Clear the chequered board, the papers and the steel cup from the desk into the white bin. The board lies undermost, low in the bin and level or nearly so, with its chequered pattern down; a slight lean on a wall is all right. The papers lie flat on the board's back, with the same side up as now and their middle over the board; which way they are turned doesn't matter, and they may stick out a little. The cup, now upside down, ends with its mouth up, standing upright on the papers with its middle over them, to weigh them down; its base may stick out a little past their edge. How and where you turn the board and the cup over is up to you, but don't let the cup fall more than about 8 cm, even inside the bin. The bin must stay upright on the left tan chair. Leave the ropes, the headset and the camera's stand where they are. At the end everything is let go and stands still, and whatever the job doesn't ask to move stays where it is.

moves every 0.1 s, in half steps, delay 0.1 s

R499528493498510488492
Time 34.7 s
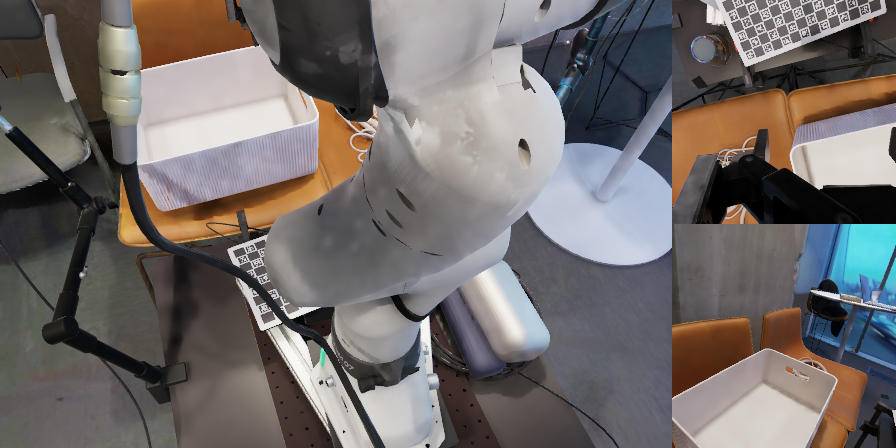C555 R485630421510599488401509491087e517539319

R497558484498520476492
R498554486499518477493
R498568486500522472491
R501574486500528469491
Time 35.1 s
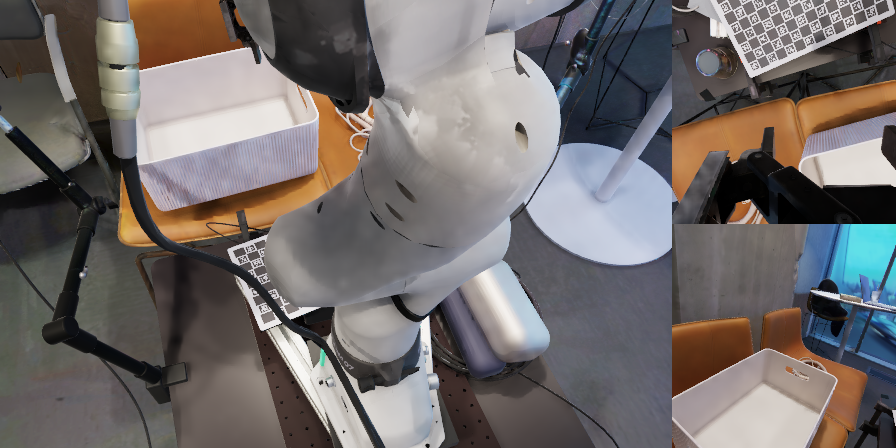C555 R484636418517597485401516497078e516539321

R504556492501522473492
R504564492501524470492
R505570490500528466492
R506554495501524473494
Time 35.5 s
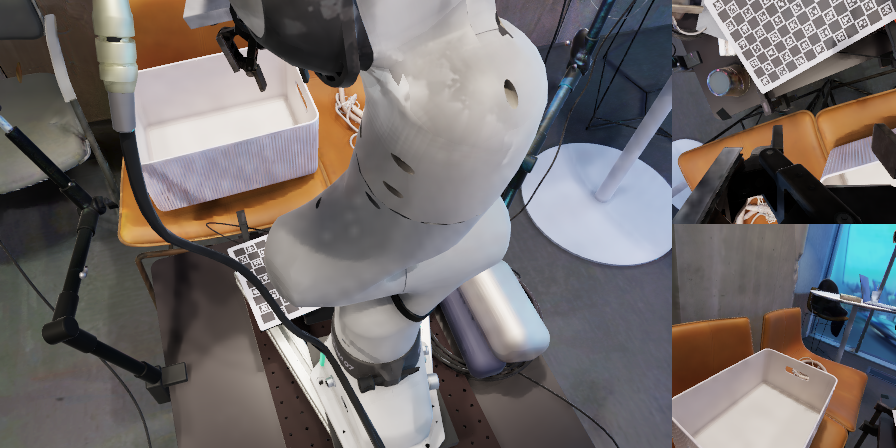C555 R483646415528594481405529508064e513538327

R504564492500526472492
R504570489499528467491
R505552496501522473494
R502562493498524470491
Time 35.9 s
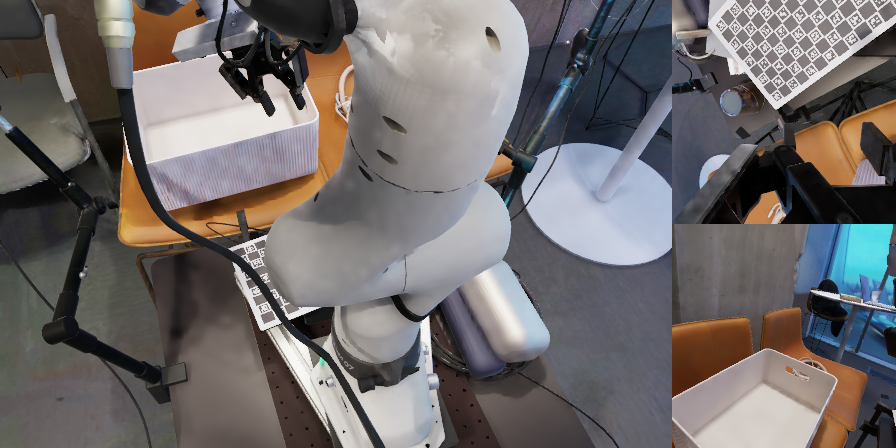C555 R483657412539589476412544520052e509539337

R501566492499528467491
R502548496498522473494
R499556493497526469500
R498562491497528466500
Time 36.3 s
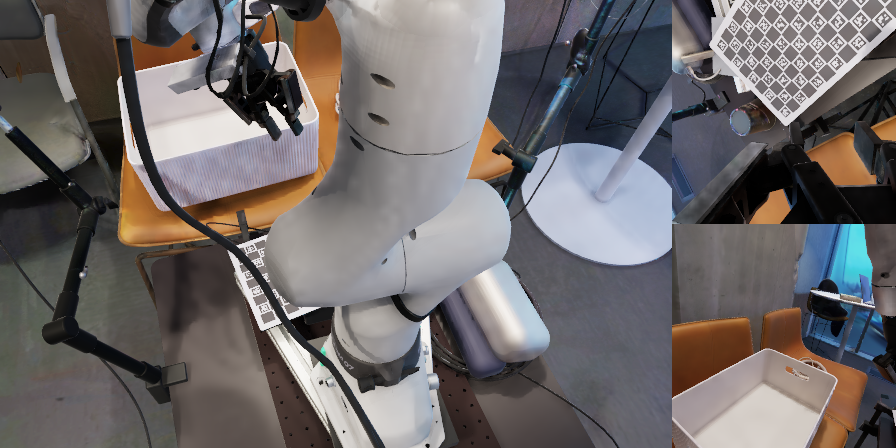C555 R483666410546584471420553528043e506541346

R499546496498522470500
R496556493497524469500
R497564490496528464500
R496546495498522470500
